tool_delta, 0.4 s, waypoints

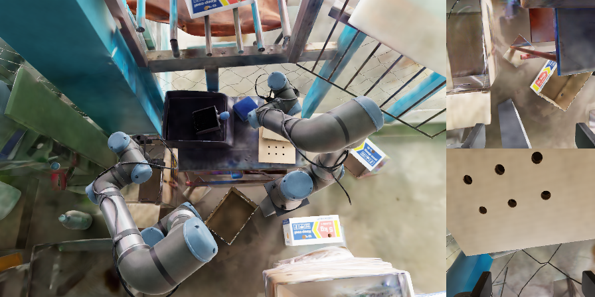R 307 1362 733, 28 90 32, -89 12 44, 88. L -307 1310 317, 21 98 -7, 98 -21 -5, 87. Camera 2031, 0 95 30, 100 0 0

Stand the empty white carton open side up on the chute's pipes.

R500500500 L374588653493451530501
